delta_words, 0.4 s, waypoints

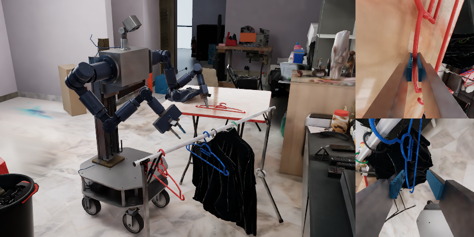R 20 692 1635, 63 77 1, -65 54 -53, 38. L 236 766 2393, 22 84 -49, 6 -51 -86, 8. Base. Head 17 54. Camera 1073, 0 34 94, 100 0 0

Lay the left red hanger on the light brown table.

R right 0 close 1 L right 0 open 15 B500500500
